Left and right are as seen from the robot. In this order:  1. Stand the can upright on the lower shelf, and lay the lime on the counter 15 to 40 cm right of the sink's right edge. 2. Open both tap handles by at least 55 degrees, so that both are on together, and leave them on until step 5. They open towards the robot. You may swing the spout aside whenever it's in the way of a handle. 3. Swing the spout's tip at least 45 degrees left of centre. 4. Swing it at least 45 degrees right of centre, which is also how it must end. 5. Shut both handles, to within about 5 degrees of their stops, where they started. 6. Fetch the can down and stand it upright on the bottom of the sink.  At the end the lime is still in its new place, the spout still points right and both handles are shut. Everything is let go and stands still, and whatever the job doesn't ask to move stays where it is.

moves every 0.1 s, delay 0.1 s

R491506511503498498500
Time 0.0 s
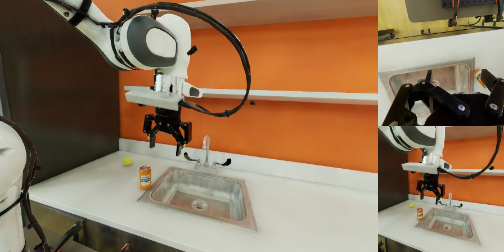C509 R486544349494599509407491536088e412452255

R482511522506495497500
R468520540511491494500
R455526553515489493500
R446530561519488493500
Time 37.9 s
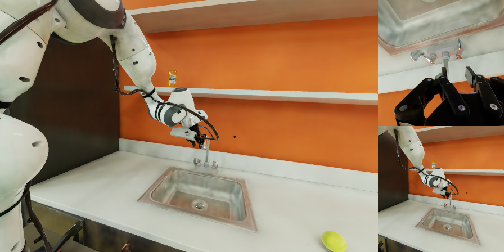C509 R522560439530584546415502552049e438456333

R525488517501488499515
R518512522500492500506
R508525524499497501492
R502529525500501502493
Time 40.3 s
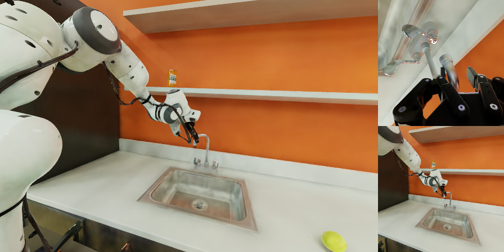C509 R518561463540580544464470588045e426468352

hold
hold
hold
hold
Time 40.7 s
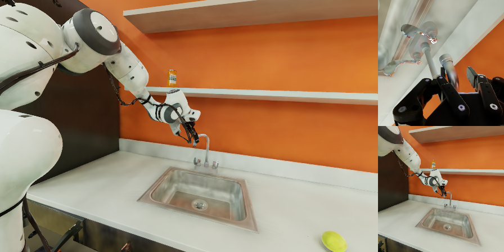C509 R518561464540581544464470588045e426469352

hold
R502501493499497499500
R505502487498493498500
R507503480497490497500
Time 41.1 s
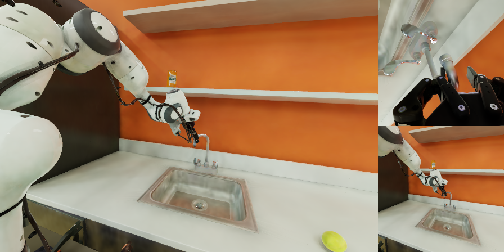C509 R518561463540581543463471588045e427469352

R508504474496488497500
R508501471496484496500
R506497471495480495500
R506494470494475493500
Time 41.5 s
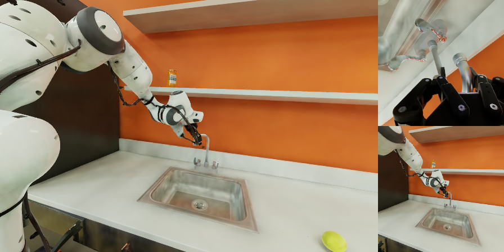C509 R522564459539581543453477585045e430468351

R510494467493472491500
R515494465492470490500
R518494465492470489500
R521494468492469489500
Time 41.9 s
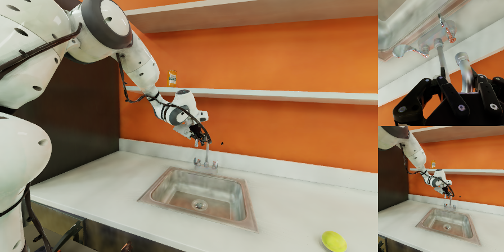C509 R526563453532583547429488569045e439464344

R522494471493469488500
R523494476493468488500
R523494479493468488500
R523494484494468488500
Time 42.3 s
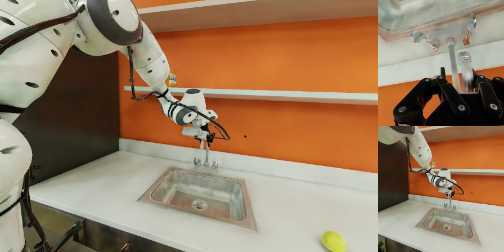C509 R533563447527583549411502545045e448462338

R524493489495468488500
R524493495496469488500
R526494499497469488500
R527496503497469487500
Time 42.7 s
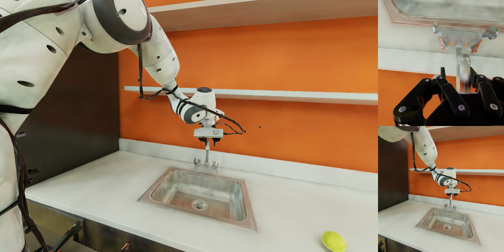C509 R539562444520584550402514516045e455463334

R529497507497469487500
R529498510498469486500
R528498513498470486500
R525498513499473487500
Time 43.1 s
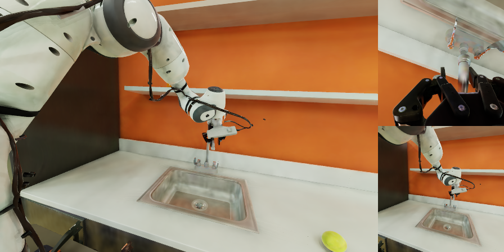C509 R546561446514584552404525486045e461466333

R522499512500477489500
R517499509501484492500
R512500506501490495500
R508500504501494496500
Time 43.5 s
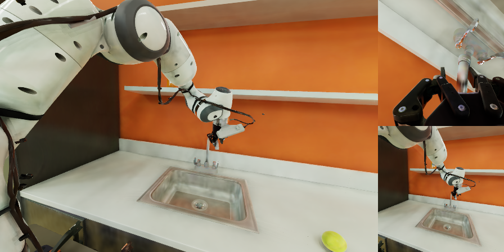C509 R550561448512584553409531471045e465469334

R506500503501496497500
R504500502501497497500
R504500501501497497500
R504500500501498498500
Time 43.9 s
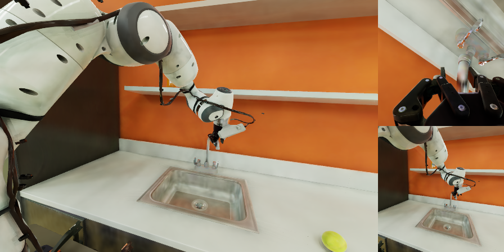C509 R550561449511584554411533468045e466470334

R504500500
R503500500
R503500499
R503500499
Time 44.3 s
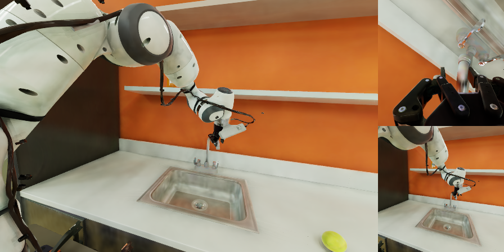C509 R551561449511583554412533467045e466471334

R502501499
R501501499
R501501498
R500501498
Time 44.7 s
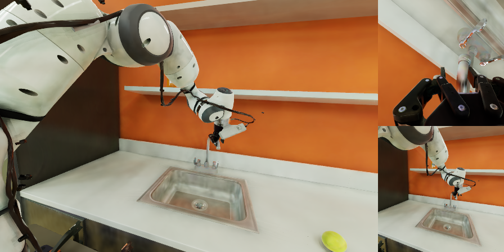C509 R551561449512583555412534468045e467471334

R500501498
R500501498
R500501498
R500501498
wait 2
R499501499
R498501499
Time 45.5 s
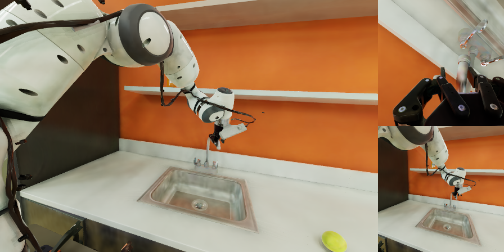C509 R552561449512583555412534468045e467471334

R498501499
R502498486499499500508
R505494473499499500508
R506491458500501501513
R503485450501502503508
R484489461503508509489
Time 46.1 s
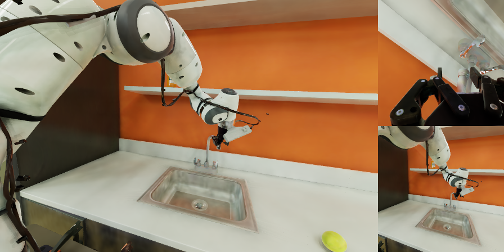C509 R557563438513584553411534469061e467469330

R467497475504513514483
R453507487504518518468
R448514494504521520478
R448517496504523520464
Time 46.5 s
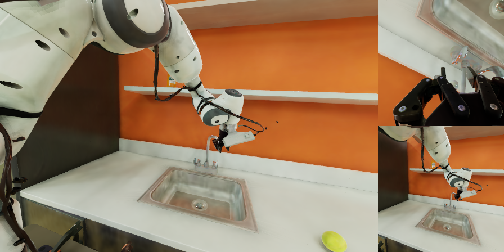C509 R552566430510584554405523480040e466465326

R450517497504524520471
R456521507504521517473
R462525517503517514482
R470528530503512509492
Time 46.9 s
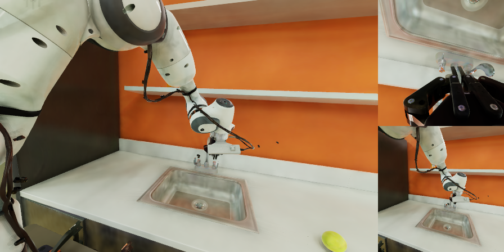C509 R539578429506584554400505503000e464465327

R478531539503508505500
R493528539503505503500
R506523537503504503500
R522511528503503502500
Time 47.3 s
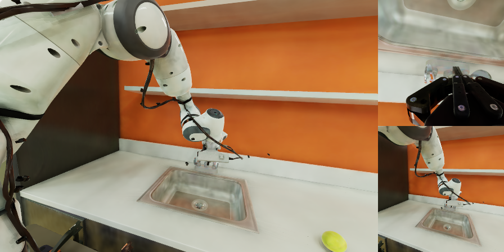C509 R534588434505584553400502507000e466469331

R532502520503502502500
R539494513503498501500
R541491510502494502500
R543489511502490502500
